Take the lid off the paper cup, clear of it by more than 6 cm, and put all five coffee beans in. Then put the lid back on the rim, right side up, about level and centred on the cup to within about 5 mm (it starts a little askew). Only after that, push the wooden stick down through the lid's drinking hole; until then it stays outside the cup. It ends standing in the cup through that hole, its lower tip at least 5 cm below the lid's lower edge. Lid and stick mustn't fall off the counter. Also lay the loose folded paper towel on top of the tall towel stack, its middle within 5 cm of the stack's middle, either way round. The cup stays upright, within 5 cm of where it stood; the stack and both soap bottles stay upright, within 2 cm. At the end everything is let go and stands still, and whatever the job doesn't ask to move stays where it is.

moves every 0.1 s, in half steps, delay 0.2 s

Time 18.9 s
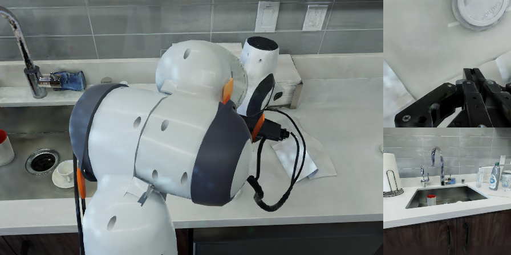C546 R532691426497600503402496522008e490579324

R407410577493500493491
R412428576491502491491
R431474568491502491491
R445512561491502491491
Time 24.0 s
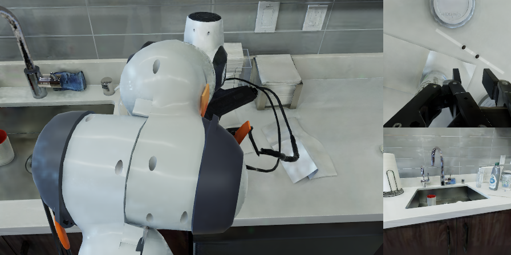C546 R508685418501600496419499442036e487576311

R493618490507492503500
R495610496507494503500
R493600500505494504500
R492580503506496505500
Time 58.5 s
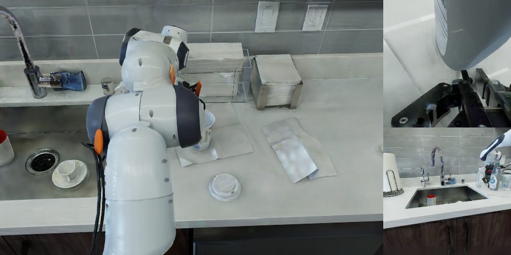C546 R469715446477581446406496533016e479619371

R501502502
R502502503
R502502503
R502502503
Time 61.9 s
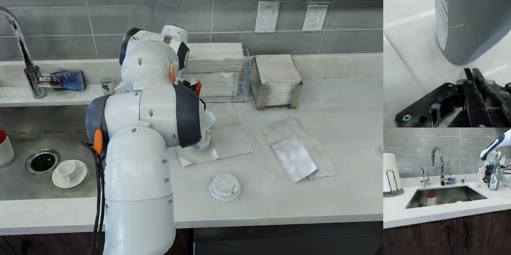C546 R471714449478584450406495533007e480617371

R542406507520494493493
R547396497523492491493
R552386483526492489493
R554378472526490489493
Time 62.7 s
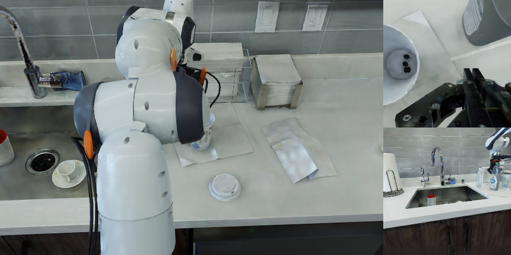C546 R485691453490595471403498525007e481599356

R586416459535486490493
R599438460539482492493
R590478461533484494493
R577512463527488496493
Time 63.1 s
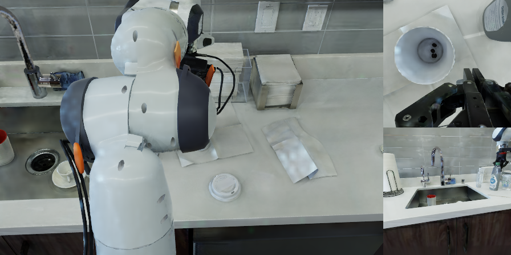C546 R497679451498599488402500518007e482589343

R547542470516492499493
R526562477509496499493
R510562486
R504556492
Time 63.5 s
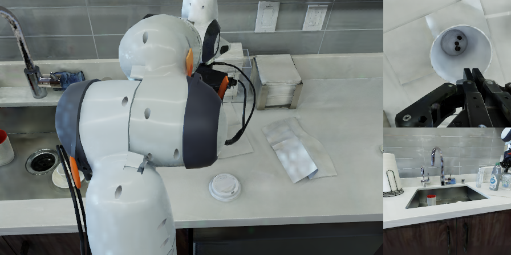C546 R506685447500600499401500512007e484584336

R503538498
R502526503
R502512506
R501504509
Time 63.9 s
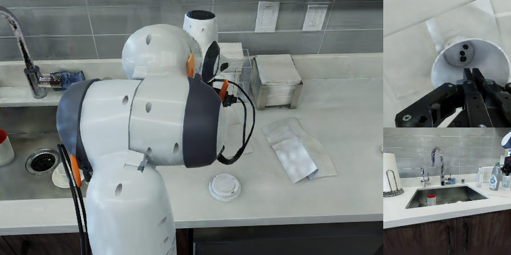C546 R507695445501600499401501512007e484584336

R500496510501502502514
R500492510501502502510
R500488510501502502509
R501486509
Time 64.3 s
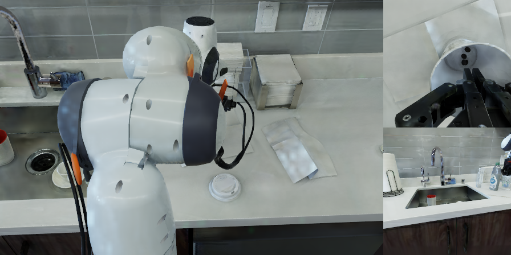C546 R507697445501600499401501511016e484585337

R501486509
R501484509
R501486509
R501486509
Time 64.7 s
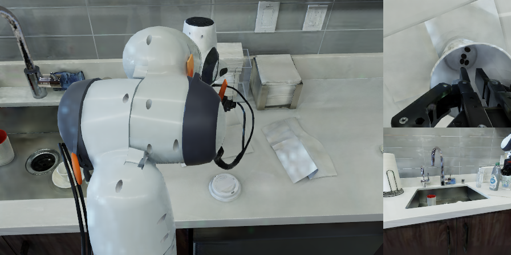C546 R507697445501600499401501511017e484585338

R500488507
R500490503
R499494498
R497498495
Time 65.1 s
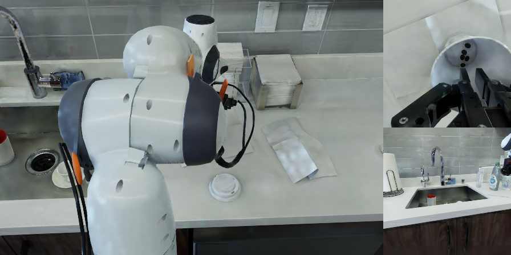C546 R507696447501600501401501512017e484585338

R497500495
R495500496
hold
hold
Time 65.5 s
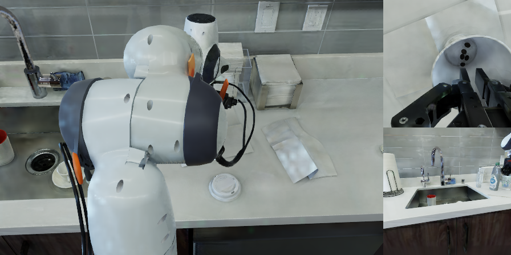C546 R507695447501600500401501512017e484585338

hold
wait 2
R500480500
R500460500
R502424499
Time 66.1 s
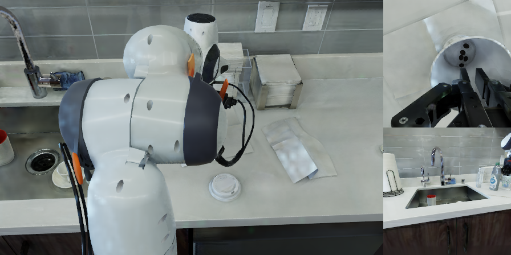C546 R507695446500600500401500512017e484585337

R503394498
R510396483502500499509
R517410469500500497509
R529448448500500497526
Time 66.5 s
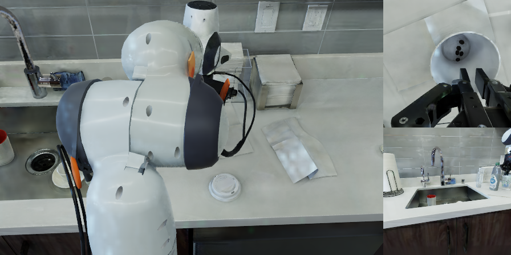C546 R506683447499600500401499512019e485583333

R537480435499498496520
R543510419498498494536
R545528407498496494528
R543536401500494493538
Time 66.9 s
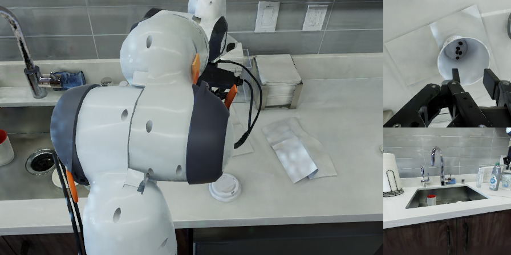C546 R509675441497600500401498514046e486580326

R544540403503494493530
R548558391504494495525
R553574377505492497516
R555592369507492495507
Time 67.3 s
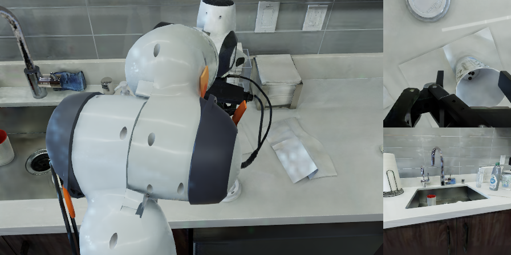C546 R515680428498600497401499516081e487578318

R552602366507492495500
R542604383507492495500
R532600399507492495500
R521590432507490495500
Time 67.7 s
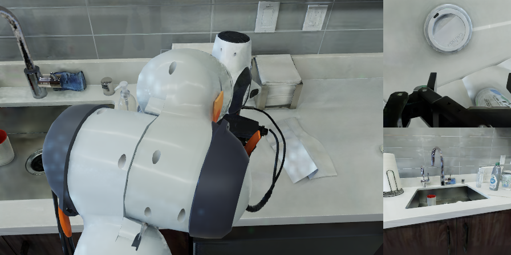C546 R523693410498600497401499516088e489577311

R513582456505490497500
R508564477504490495500
R509552491504492495500
R509536499504492495500
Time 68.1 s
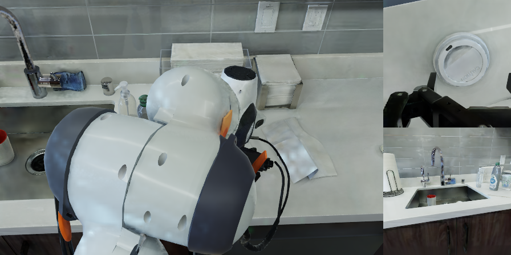C546 R524705402498600498401498516088e489576309

R510524500505492497500
R507516500505492497500
R507510500503494498500
R506510498503494498500
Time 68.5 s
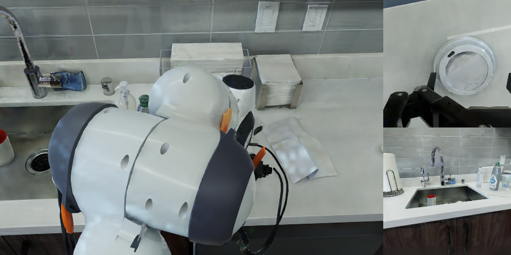C546 R525708402499600498401499515088e489577311

R506510498503494498500
R506510498503494498500
R503508498
R502504499
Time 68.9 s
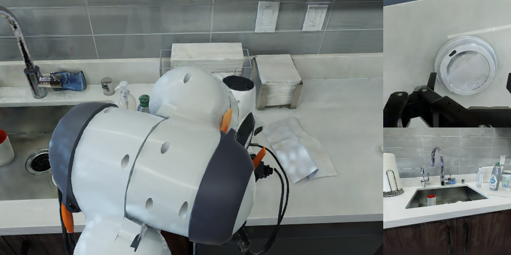C546 R525709402499600500401499514088e490577311

hold
hold
hold
hold
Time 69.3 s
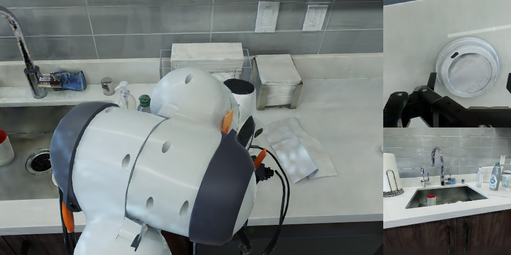C546 R525710402500600500401500512088e490577311

hold
hold
R498506501
R498516501
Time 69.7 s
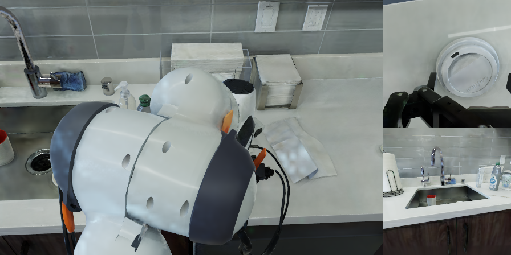C546 R525710401500600500401500512088e490577312

R498524501
R498532501
R498532501
R498528501
R496518501
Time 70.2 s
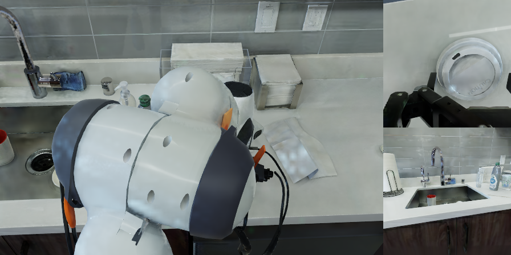C546 R526713402501600500401501511088e490577314

R496510501
R494506502
R494502502
R494502502
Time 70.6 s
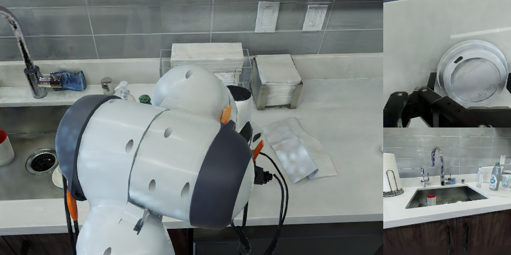C546 R526715401502600499401502511088e490577316

R494502502
R494502502
R496502501
R496502501
hold
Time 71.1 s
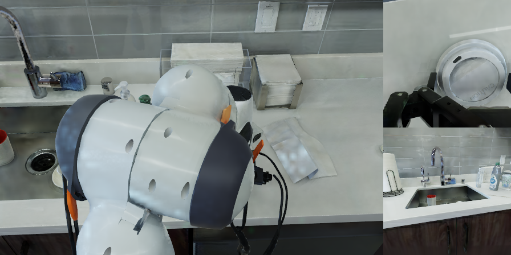C546 R526715402501600500401501512088e490577316

R500502500500500500472
R500502500500500500472
R500502500500500500474
R500502500500500500484
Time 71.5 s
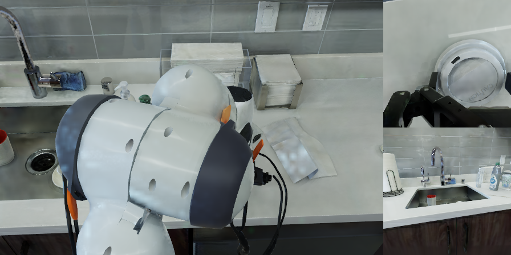C546 R525715402500600500401500512076e490577316

R500502500500500500486
R500502500500500500486
R500484500500500500486
R500466500
R496424505
R494384512
R486348532502500499490
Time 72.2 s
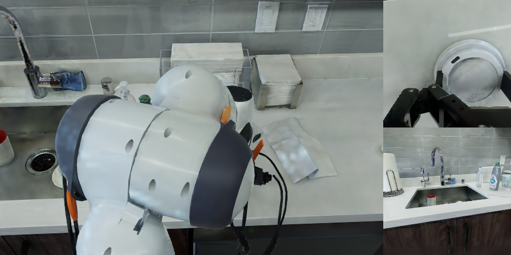C546 R525714402500600501401500512073e490577313

R478330549505500497490
R469334568505502494490
R463346580504504495490
R457376599503504493490
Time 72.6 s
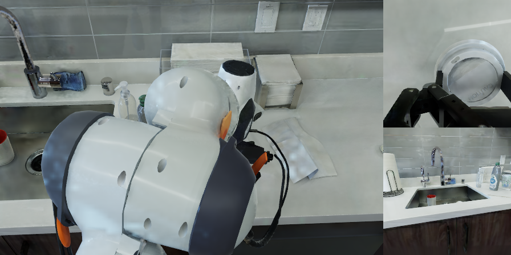C546 R522693410498600505401497510073e489576306

R454402613503504493490
R452434619501506494490
R453458621499506496490
R459484609498506497490
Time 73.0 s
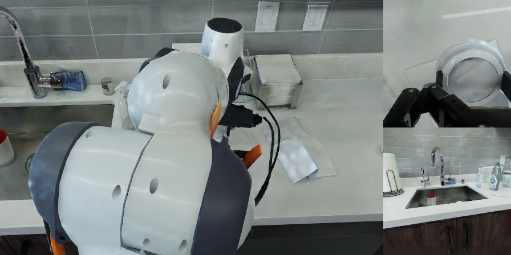C546 R514677425500599511400498509073e488576307

R467500599496506498490
R481524570496508498490
R492540547496508498490
R500542527496508498490
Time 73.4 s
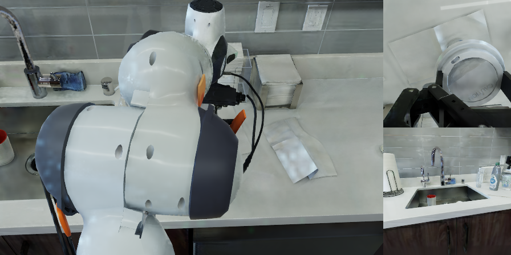C546 R507677438500599512400499509073e486577317

R503536518496506498490
R502522513499506498490
R501512512
R500508510
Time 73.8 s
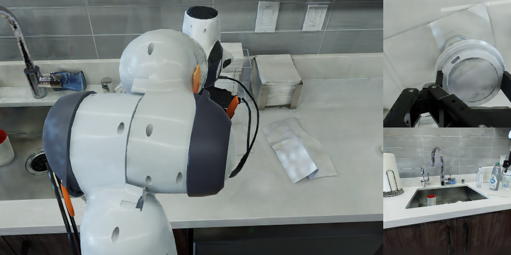C546 R507684441501599510400500510073e485579323

R499506506
R499504506
R500500503
hold
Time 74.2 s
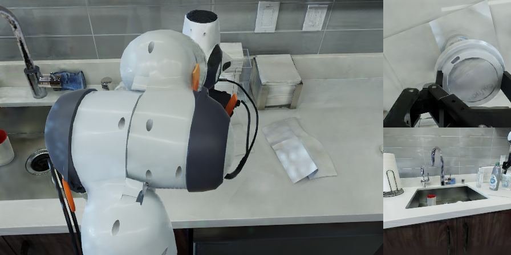C546 R507686442501599510401500510073e485579325

R498496501
R498494501
R498494501
R498496501
R500496500
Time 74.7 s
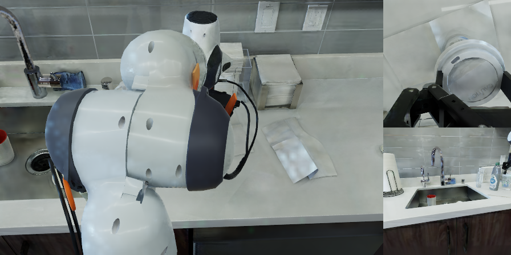C546 R507686442501599510401500511073e485580325

R500496500
R503496500
R504496499
R504496499
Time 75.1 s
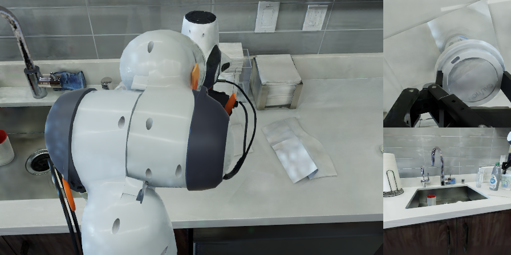C546 R506686442501599511401500512073e485580325

R504496499
R503496500
R503496500
R502496499
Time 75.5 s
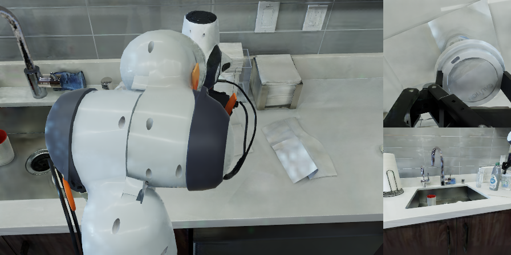C546 R507686442501599511401500513073e485580325

hold
hold
R503500500
R503502505
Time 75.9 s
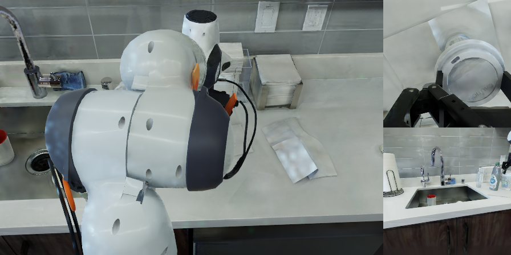C546 R507686442501599511401500512073e485580325

R503502508
R504504512
R502506513
R503510515
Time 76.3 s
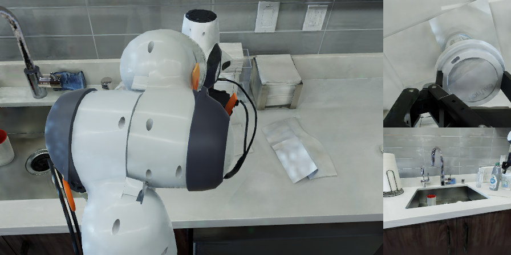C546 R507685443501599511401500512073e485580325

R504514512493500500490
R502516510488500501490
R502518510484500501490
R501516512484500501490
